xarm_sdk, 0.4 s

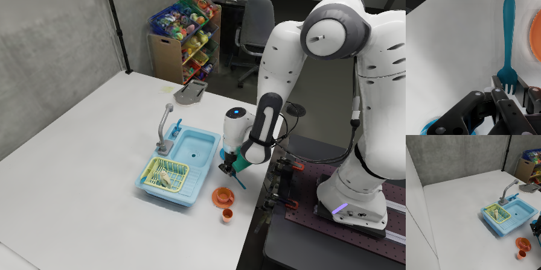R 397 -18 55, -7 4 -100, 55 83 -1, 22. Camera 295 543 907, 27 -62 -74, -92 -40 0
arm.set_servo_cartesian([397.4, -17.6, 55.1, -179.4, -4.7, 146.4])
arm.set_gripper_position(214)

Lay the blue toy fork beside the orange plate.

arm.set_servo_cartesian([402.7, -15.8, 17.3, -179.6, -4.2, 149.1])
arm.set_gripper_position(0)
